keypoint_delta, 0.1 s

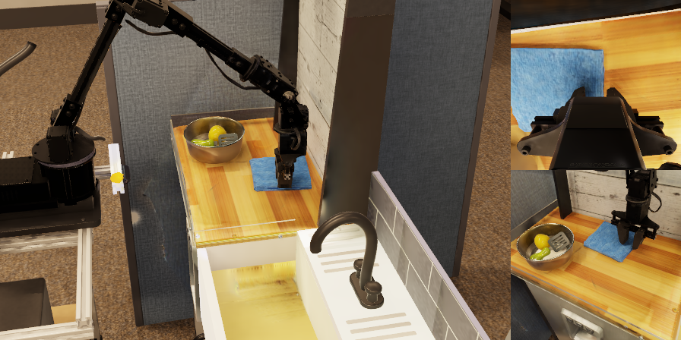R 49 648 1026, 0 100 0, 7 0 -100, 21. Camera 673, 0 53 85, 100 0 0

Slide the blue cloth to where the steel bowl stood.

R498481502500501504501501495
